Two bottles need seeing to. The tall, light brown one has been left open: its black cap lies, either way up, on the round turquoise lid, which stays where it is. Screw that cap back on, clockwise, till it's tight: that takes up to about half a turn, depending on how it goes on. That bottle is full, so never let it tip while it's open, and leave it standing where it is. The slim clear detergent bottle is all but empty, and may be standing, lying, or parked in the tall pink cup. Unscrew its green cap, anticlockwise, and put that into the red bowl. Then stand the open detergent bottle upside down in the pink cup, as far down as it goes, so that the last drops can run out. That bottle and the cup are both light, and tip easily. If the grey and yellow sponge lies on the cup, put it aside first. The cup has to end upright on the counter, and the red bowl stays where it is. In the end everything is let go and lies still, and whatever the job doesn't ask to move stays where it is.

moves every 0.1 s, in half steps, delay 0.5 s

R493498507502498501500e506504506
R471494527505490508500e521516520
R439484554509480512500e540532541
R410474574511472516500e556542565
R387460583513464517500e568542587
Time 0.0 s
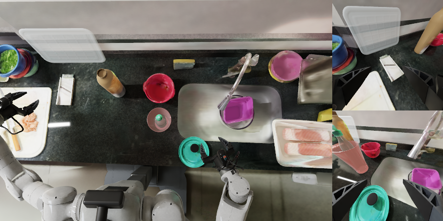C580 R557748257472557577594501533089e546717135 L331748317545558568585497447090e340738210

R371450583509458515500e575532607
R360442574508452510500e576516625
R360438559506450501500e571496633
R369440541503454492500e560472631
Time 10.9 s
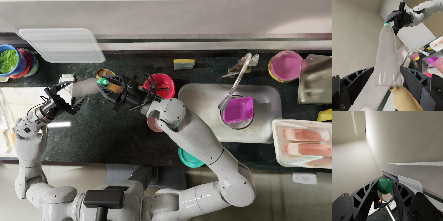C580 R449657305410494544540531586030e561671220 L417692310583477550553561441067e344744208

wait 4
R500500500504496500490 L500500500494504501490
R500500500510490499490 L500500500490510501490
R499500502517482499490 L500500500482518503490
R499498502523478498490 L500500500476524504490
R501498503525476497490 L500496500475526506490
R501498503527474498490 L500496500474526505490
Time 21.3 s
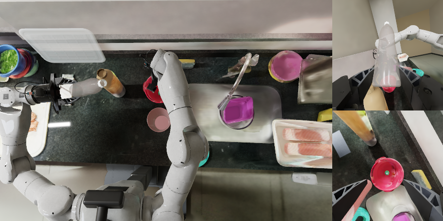C580 R493735331481598510549501587089e520664250 L418693309600499510510523403056e341722230

L506500499502500501490e501500503
L524498496510504506490e505498510
L549498490520510513490e513496525
L575492481532514517490e521492539
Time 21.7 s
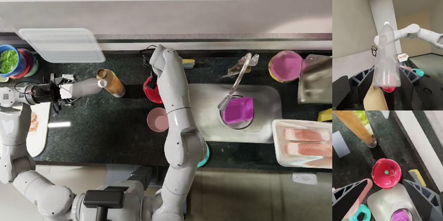C580 R493729332481598510549500587089e519662249 L418693309600499510510523403056e341722230

L596490475542518524490e527486547
L609486469551522527490e534476559
L621482460560526532490e542464566
L627482454569528536490e548452567
L629482448577532538490e553438566
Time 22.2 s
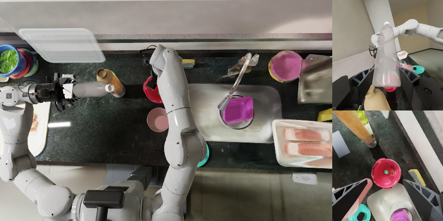C580 R493729332482598510550500587089e518662249 L424693308600505507505533406056e342721233

L624484445582532542490e558424562
L616484445589532546490e562412555
L607484449591532547490e566402546
L595486453593532548490e566396534
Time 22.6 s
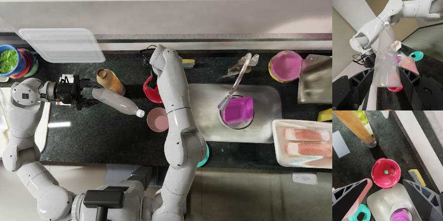C580 R493729332482598510550500587089e518662249 L446693303597526498481565426056e349715244

L581488461592532550490e566394519
L569486468588528548490e563396508
L558482475583524544490e559402496
L546480479574522541490e554412489
